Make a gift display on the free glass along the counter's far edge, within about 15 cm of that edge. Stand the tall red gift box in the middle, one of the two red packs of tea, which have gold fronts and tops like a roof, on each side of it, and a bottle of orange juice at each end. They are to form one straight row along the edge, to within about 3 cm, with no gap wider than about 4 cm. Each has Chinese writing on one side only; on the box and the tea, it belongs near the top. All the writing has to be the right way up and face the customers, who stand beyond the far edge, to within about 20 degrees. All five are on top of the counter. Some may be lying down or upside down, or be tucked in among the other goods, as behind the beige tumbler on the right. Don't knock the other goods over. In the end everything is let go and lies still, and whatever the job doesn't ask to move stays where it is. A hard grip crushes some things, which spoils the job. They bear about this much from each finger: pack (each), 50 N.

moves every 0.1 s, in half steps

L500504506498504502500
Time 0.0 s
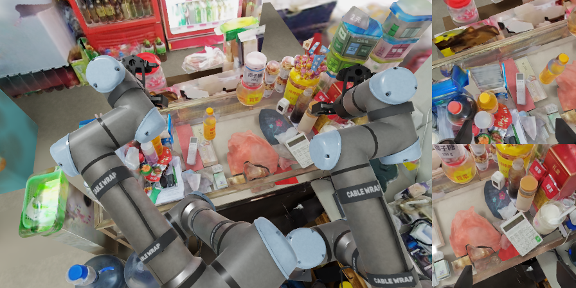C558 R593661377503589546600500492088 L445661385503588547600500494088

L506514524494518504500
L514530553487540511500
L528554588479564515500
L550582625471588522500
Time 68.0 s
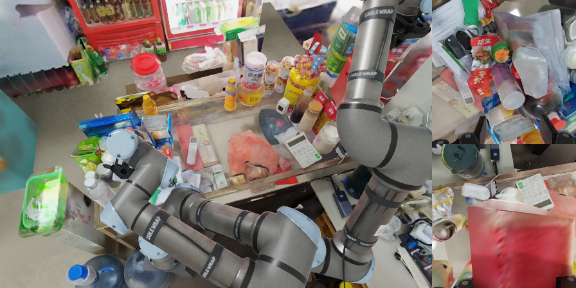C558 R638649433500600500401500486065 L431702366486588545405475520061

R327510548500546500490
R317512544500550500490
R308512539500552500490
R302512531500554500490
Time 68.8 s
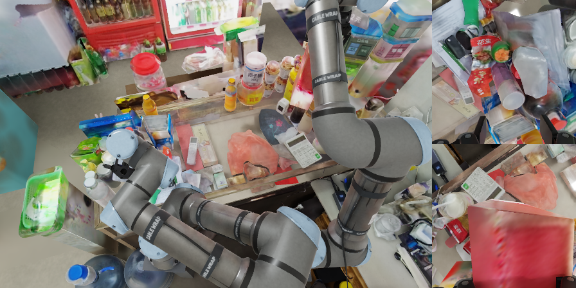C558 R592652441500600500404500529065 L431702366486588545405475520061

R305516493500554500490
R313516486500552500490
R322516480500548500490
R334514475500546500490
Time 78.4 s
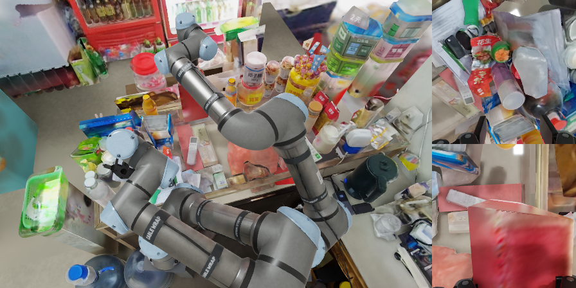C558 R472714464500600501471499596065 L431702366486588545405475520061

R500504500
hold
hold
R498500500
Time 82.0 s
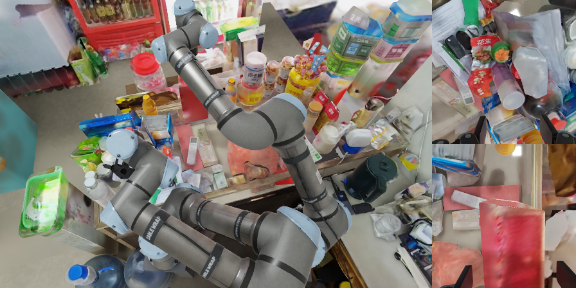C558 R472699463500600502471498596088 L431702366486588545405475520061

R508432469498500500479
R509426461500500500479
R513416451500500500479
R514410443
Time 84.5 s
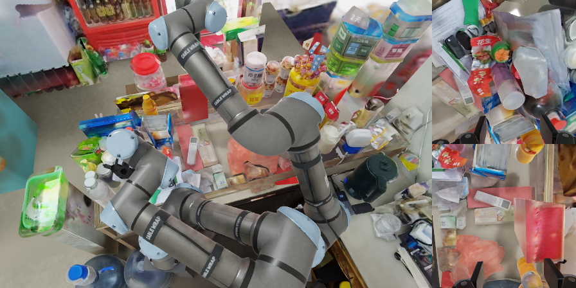C558 R477672445500600502471498596066 L431702366486588545405475520061

R508466471
R505482484
R503488490
R502492494
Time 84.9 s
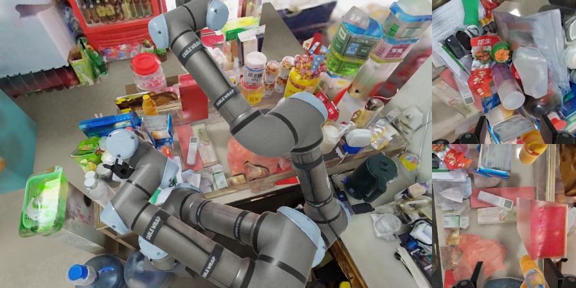C558 R478670443500600502471498596066 L431702366486588545405475520061

R502494496
R502496498
hold
hold
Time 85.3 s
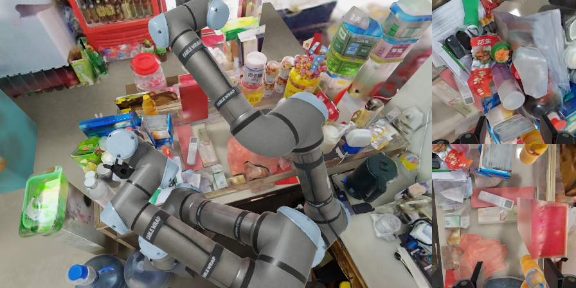C558 R478669442500600502471498596066 L431702366486588545405475520061

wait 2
R502504502
R509506507500498500500
R521508515500494500500
R538510524500488500500
R554514532498484500500
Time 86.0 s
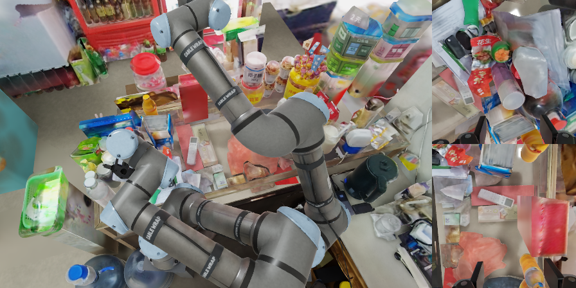C558 R481670443500600502469499595066 L431702366486588545405475520061

R573520539498478500500
R589524546498474500500
R606530553498470500500
R622534556498466502500
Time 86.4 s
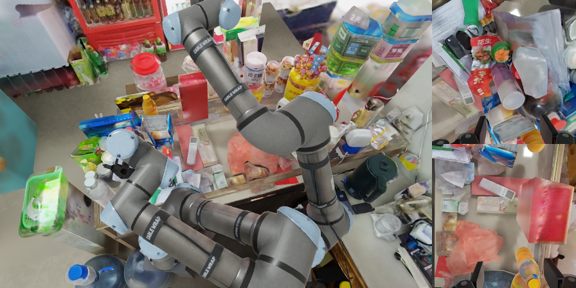C558 R491673449500600501460500592066 L431702366486588545405475520061

R638538559498462502500
R652542560498460502500
R668546559498456502500
R680548556498454502500
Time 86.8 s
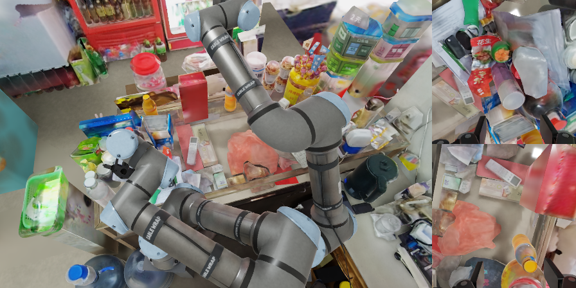C558 R509678456500600499445500584066 L431702366486588545405475520061

R692552551498450504500
R701554545498448504500
R711556538498446504500
R718558529500444504500
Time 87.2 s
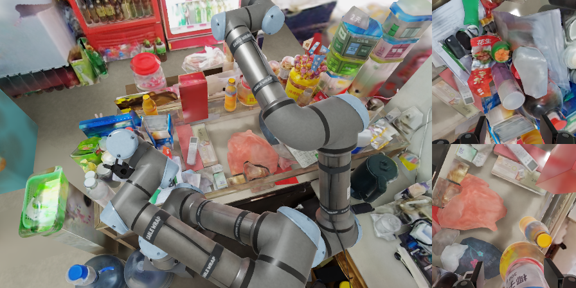C558 R533685462499600498429500570066 L431702366486588545405475520061

R724560519500444504500
R727562511500442506500
R730564499500442506500
R730564489500442506500
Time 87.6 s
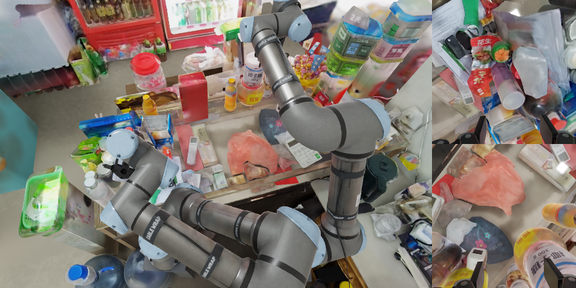C558 R560692463497600497414499551066 L431702366486588545405475520061

R727564479500442506500
R724562469502444506500
R718562459502444506500
R711560450502446506500
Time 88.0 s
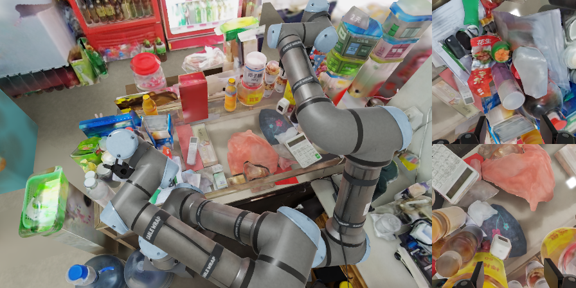C558 R587700460496600497404497529066 L431702366486588545405475520061

R701558442504448506500
R690556437504450506500
R680554434504452506500
R668552431504454506500
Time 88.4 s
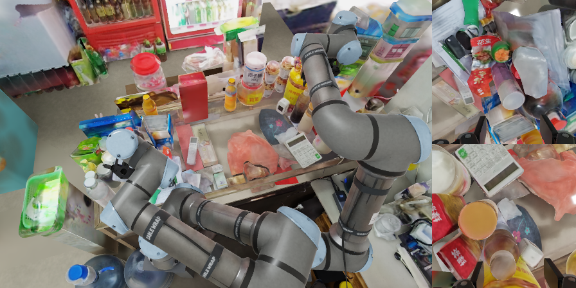C558 R611707453494600497401494508066 L431702366486588545405475520061

R654548430504456506500
R640544431504460504500
R624540434504464504500
R608536439504468504500
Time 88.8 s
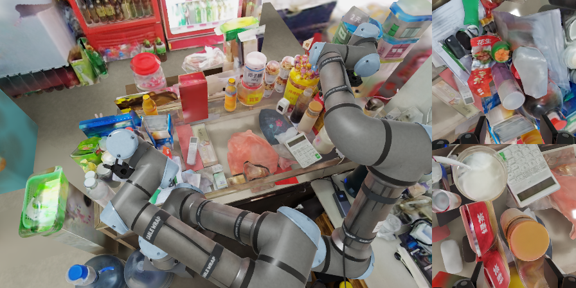C558 R628713444493600497401492491066 L431702366486588545405475520061

R592530444504472504500
R577524453504476502500
R560518462502482502500
R542514473502486502500
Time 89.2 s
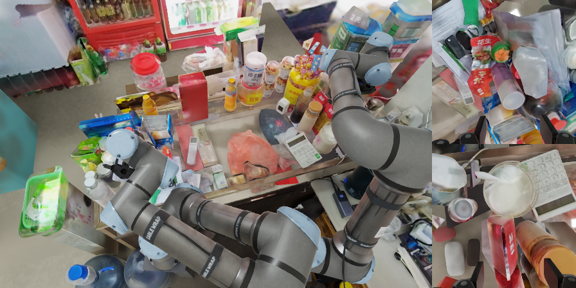C558 R638716438492600497402491481066 L431702366486588545405475520061

R527508484502492502500
R515504491
R508502495
hold
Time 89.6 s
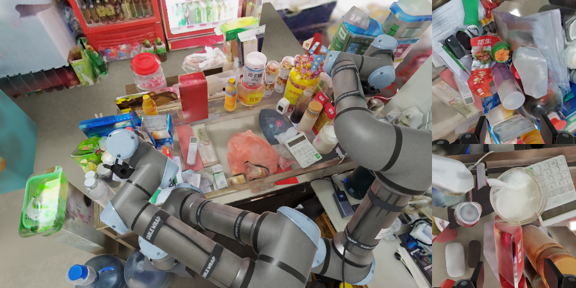C558 R640717436491600498403491478066 L431702366486588545405475520061

hold
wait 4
R498506500500496500500
R498514498500494498500
R498516498500494498500
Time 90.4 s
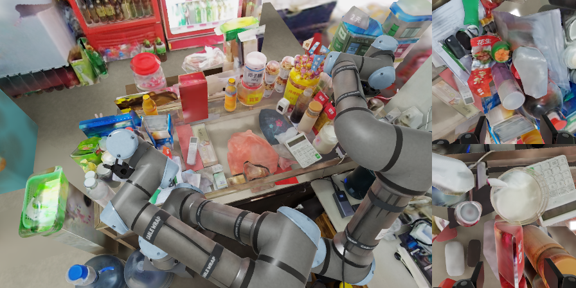C558 R640718436491600498403491477066 L431702366486588545405475520061

R498522498
R498526498
R498528498
R498532498
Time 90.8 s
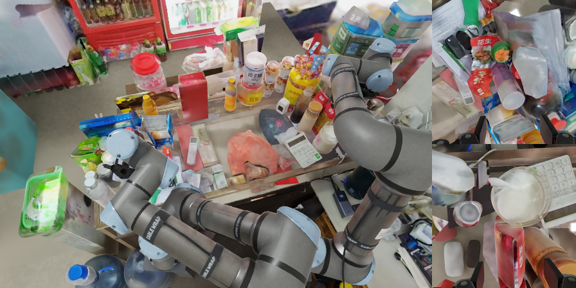C558 R640720436492600498403492476066 L431702366486588545405475520061

R498534498
R498536498
R496538498
R498534500
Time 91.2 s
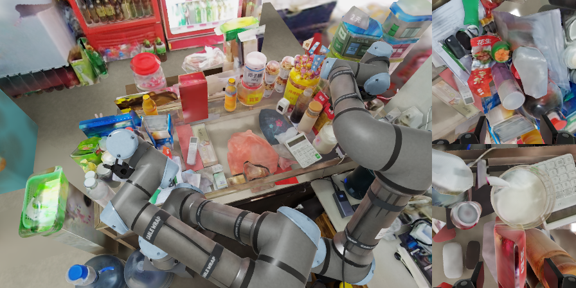C558 R640724436492600499403492475066 L431702366486588545405475520061

R496534500
R498532500
R498532500
R498532498
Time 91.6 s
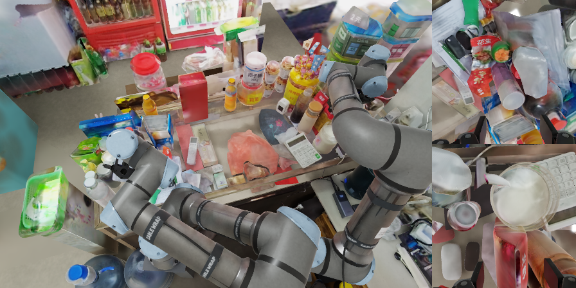C558 R640727436492600499403492475066 L431702366486588545405475520061

R498532498
R498530498
R498528500
R498524500
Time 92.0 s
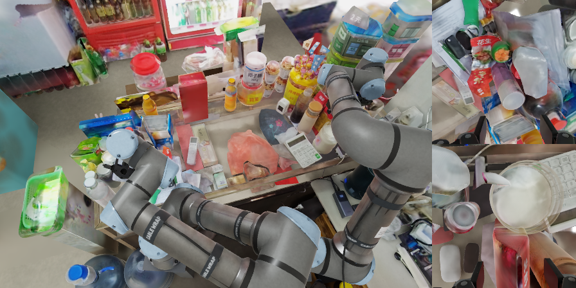C558 R640730436492600499403492475066 L431702366486588545405475520061

R498522500
R498520500
R498520498
R498518498
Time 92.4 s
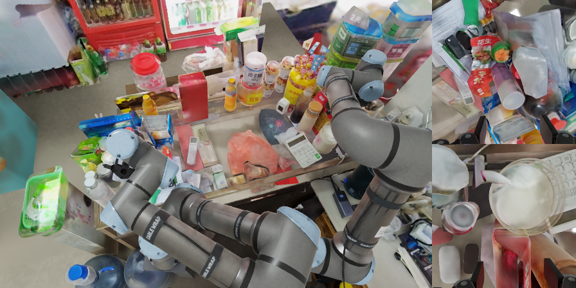C558 R639732436492600499403492475066 L431702366486588545405475520061

R498518498
R498516500
R498516500
R498514500
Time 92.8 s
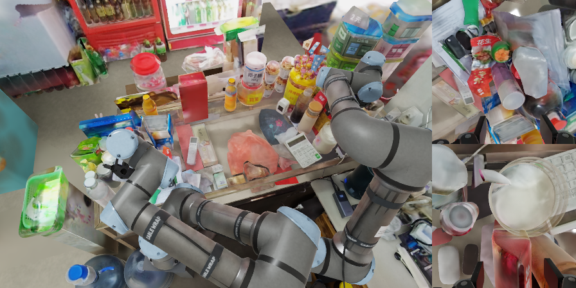C558 R639733436492600499403492475066 L431702366486588545405475520061

R498514500
R498514500
R498514500
R498514498
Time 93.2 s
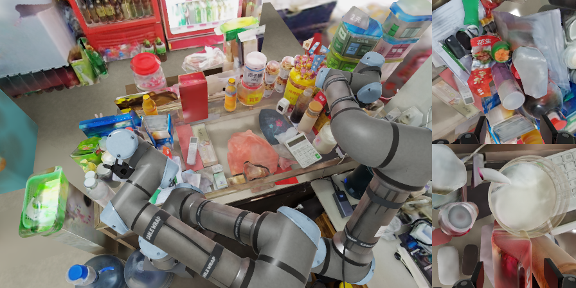C558 R639734436492600499403492475066 L431702366486588545405475520061

R500514498
R500514498
R500514500
R500512500
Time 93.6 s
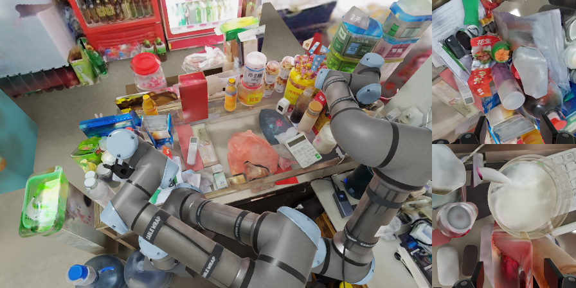C558 R639735436492600498403492475066 L431702366486588545405475520061

R500510500
R500508500
R500508498
R500506498
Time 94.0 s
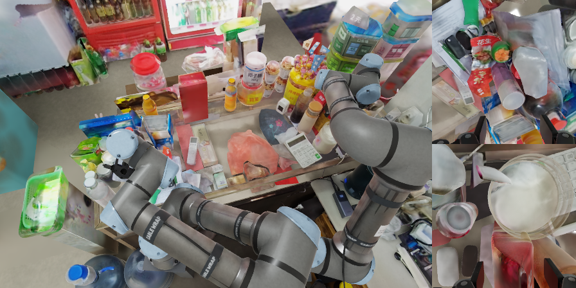C558 R639736436492600498403492475066 L431702366486588545405475520061

R500504500
R498502500
hold
hold
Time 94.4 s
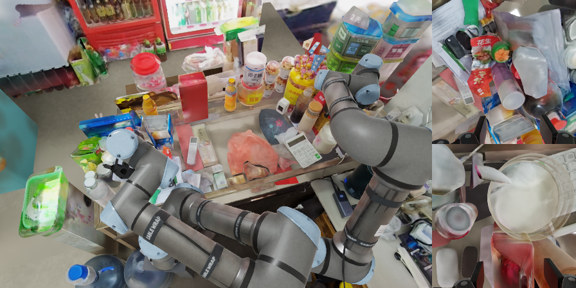C558 R639736436492600498403492475066 L431702366486588545405475520061

hold
hold
R500498500500500502460
R500498500500500502460
R500498500500500502460
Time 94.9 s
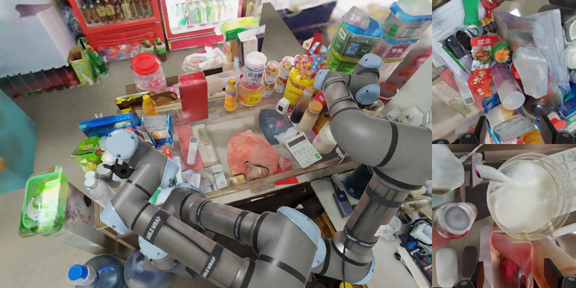C558 R639736436492600498403491475060 L431702366486588545405475520061

hold
R502500500500500500460
R502502500500500500462
R500502500500500500463
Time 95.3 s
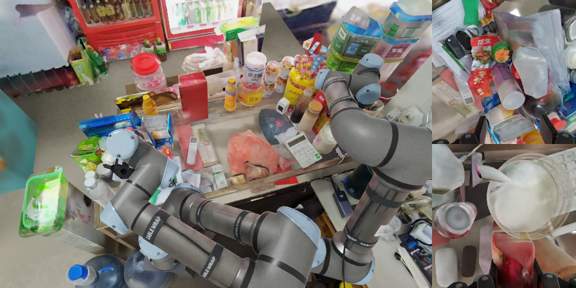C558 R639736436491600498404491475037 L431702366486588545405475520061

R500502500500500500463
R500502500500500500463
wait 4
R502456502
R504412502
R506368504
R508334505
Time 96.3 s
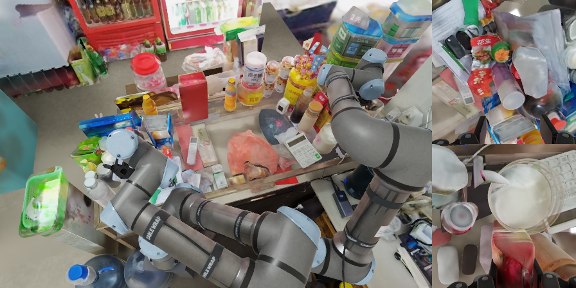C558 R639729436491600497404491475037 L431702366486588545405475520061

R509318507
R506356506
R506352504
R504374500
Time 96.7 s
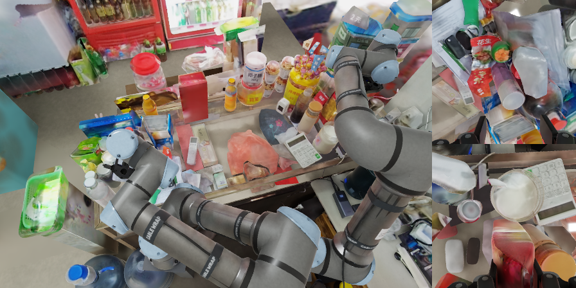C558 R640712437491600497404491475037 L431702366486588545405475520061

R502384498
R499396492
R497404488
R495408480
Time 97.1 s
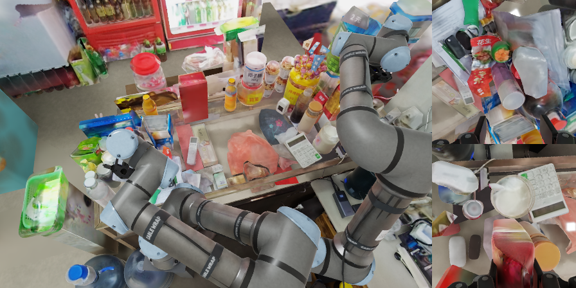C558 R640698436491600497404491475037 L431702366486588545405475520061

R492408476
R488410469
R485410463
R483410455
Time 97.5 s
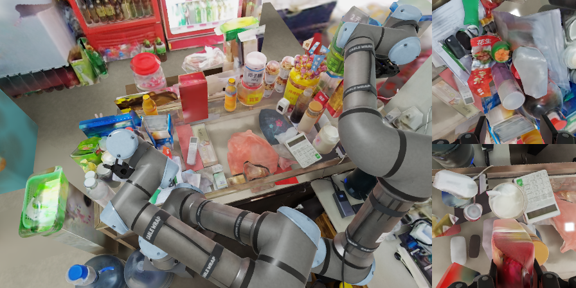C558 R639688433491600498404491475037 L431702366486588545405475520061

R481410449
R478410441
R476410435
R481430449
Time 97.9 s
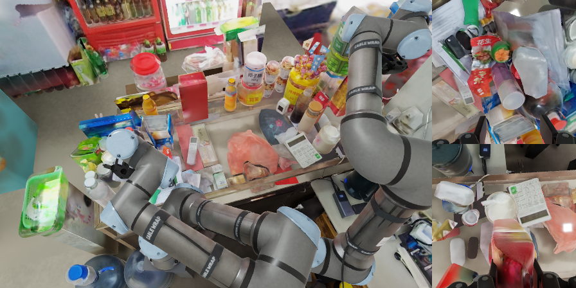C558 R637678426491600498404491475037 L431702366486588545405475520061

R485450463
R491468479
R495482488
R498488494
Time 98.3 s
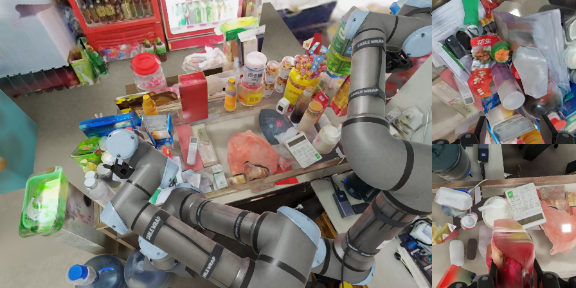C558 R636673423491600498404491475037 L431702366486588545405475520061

R498492498
R498494498
R498496500
hold
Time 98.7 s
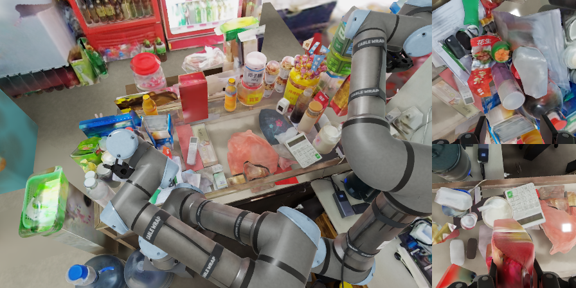C558 R636672423491600498404491475037 L431702366486588545405475520061

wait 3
R498502502
R492502507500502498490
R479504515500504498490
R464506524500508498490
R446508536500512496490
